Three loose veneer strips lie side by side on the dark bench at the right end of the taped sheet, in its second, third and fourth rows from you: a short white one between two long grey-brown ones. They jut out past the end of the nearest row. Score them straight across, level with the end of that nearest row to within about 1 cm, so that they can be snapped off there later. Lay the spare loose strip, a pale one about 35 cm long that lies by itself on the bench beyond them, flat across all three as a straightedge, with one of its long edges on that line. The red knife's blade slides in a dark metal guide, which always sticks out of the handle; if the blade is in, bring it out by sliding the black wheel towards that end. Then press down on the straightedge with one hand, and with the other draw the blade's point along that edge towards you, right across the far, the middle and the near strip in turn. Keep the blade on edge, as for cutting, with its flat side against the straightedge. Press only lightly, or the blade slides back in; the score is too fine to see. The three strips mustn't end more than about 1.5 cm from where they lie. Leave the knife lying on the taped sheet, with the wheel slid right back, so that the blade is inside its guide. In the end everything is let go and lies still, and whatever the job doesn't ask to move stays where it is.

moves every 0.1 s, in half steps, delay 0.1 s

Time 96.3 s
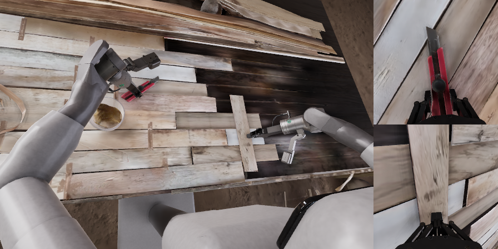C564 R624673306443582494418443491000e679570251 L504673341531591527566500425033e456613250

L502500502500500500486
L502498502
hold
L500490500
L500482498
L500476500
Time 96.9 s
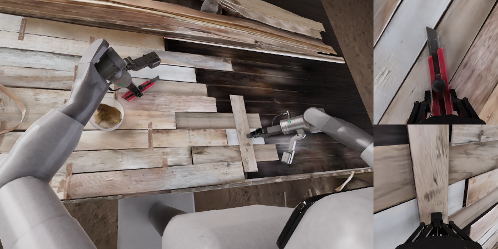C564 R624673306443582494418443491000e679570251 L504672342531591527566500425033e456612250

L500476502
L500476500
L500476500
L500484500
L500492500
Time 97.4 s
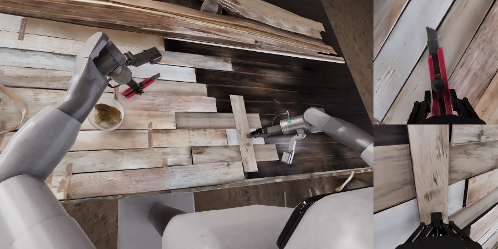C564 R624673306443582494418443491000e679570251 L504666342531591527566500424033e455610251

hold
hold
L499500504505504505490e498498500
L503502519519518519490e498496502
L514498539538534537490e499494506
L542484550555550548490e501492508
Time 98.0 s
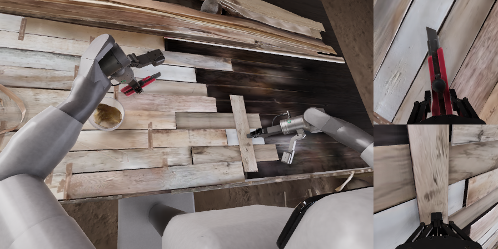C564 R624673306443582494418443491000e679570251 L504667347522590537554521419033e454609252

L581468548565568550490e500488510
L629452530571580547490e500486512
L671444495572586539490e498486512
L700446447564592529490e500486510
L701456405553590519490e498488510
